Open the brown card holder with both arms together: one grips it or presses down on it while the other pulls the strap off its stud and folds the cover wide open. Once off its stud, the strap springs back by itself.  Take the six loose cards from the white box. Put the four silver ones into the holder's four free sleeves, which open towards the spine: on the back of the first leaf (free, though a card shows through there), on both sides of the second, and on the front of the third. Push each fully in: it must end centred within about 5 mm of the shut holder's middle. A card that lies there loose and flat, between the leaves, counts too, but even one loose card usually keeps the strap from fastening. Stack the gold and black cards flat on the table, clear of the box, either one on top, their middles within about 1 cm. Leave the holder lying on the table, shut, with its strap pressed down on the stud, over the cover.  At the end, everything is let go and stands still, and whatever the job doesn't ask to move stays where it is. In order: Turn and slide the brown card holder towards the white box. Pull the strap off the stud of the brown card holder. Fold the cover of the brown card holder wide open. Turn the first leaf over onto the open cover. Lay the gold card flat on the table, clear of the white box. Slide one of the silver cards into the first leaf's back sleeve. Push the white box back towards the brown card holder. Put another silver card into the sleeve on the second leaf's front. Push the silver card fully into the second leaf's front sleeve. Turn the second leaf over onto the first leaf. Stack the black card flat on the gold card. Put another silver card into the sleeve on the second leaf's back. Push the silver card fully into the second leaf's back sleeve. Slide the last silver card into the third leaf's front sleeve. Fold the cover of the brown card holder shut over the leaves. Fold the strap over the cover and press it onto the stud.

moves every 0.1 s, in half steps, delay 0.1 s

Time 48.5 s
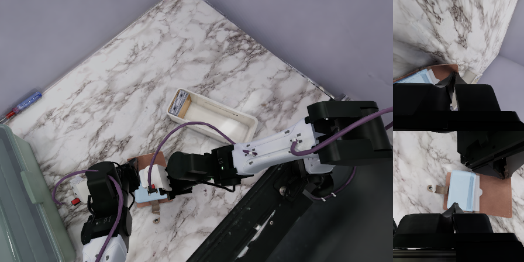C573 R475682263424561477472502596000 L455677284478577560480436574000

R508510500506500499500 L503530495490504492500
R509510502 L504530499492504494500
R509510502 L502526501494504493500
R509510502 L503518503497504495500
R509510502 L501512506
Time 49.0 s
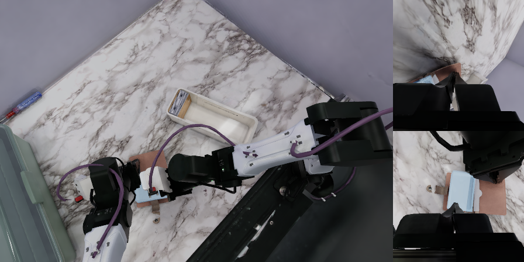C573 R475682263423560479472499596000 L455683283479580556479440577000

R510510500 L502510508
R510510500 L502512508
R510510500 L501510506
R510510500 L503504503
R510510500499500494500
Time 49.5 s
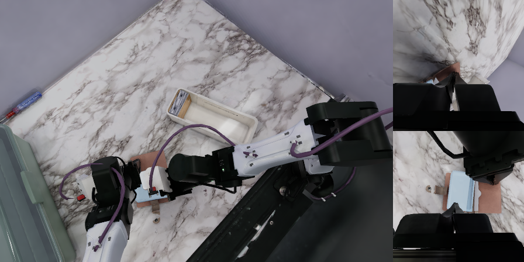C573 R475682263423560479473498596000 L455686284480580556479440577000

R510510498499500494500
R510510498499500494500
R508508500
R508508500
R508508500
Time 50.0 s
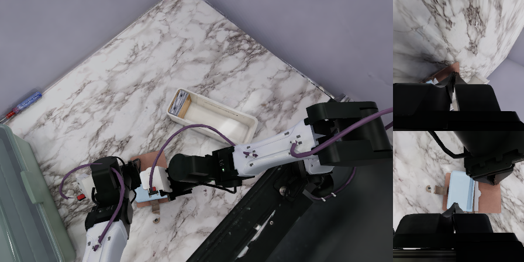C573 R475682263423560479473498596000 L455686284481580557479440577000

R508508500
R508508500
R508508500
R506506501
R506506501
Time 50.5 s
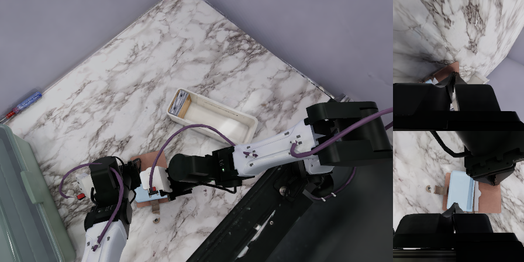C573 R475682263423560479473498596000 L455685284482580557479440577000

R506506501 L500504498
R506506501
R506506501
R506506501
R506506501
R506500501501500496540 L504476483507498502500
R506492501499500496540 L508450467511498503500
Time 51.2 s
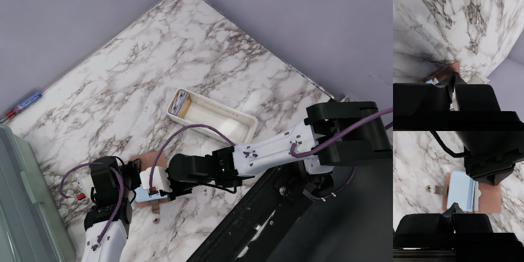C573 R475682263423560479472499596003 L455686284482580557479441578000

R505488503501502496540 L510438456515498504500
R499480515502506500527 L515420445522498507500
R495474514502504500523 L518418438527498508500
R490470517502506501514 L518438440523498509500
R484466520503506503500 L521460433525498508500
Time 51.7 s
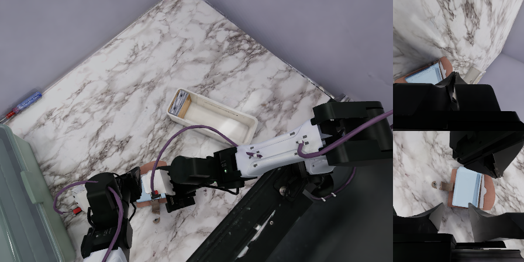C573 R478682260427563476469501595063 L457676275481576563480435573000

R478460522501506506500 L520476429527498508500
R477456522502506508500 L521490427525498508500
R473450525500506510500 L523494426527498508500
R467442524501506514500 L520488440529498509500
R449424520500504525500 L521492441527498510500
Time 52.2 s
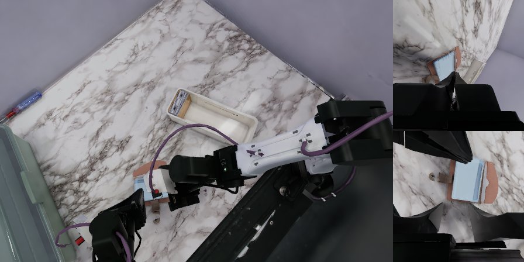C573 R483686263434572478471503596064 L462675258479568570482426565000

R438414515499504531500 L511488462522496507500
R431410513500502535500 L510492473518496506500
R429412513501502537500 L507500478515496504500
R429412511501502537500 L508510473511496503500
R429412511499502537500 L507512471509496502500
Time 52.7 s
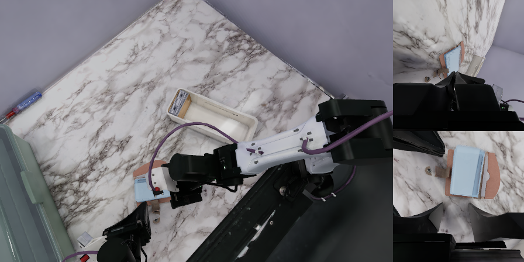C573 R484686263436574478471504596064 L464676252477563574484422561000

R427412512499502539500 L505504480509496502500
R432416510501502537500 L504500485511496502500
R448436504499502531500 L504502485509496502500
R465462500501500520500 L504506483509496502500
R481486498500500510500 L505504480509496502500
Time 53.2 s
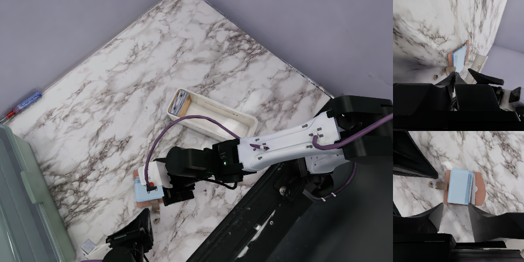C573 R477676265427565479472500596064 L465678248477562575485422560000

R489496498 L504502485509496502500
R493500498 L502498491508496500500
R498502499 L499496496508496500500
R500506498 L499496496506496501500
R501508498 L501498496506496501500
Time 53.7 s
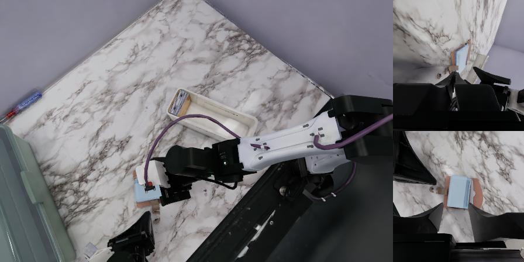C573 R475674265424562479472499596064 L466679247477561575485421560000

R503508497 L501498496506496501500
R504508499 L501498496506496501500
R504510499 L500496498
R504510501 L498494500
R504508499 L499496502
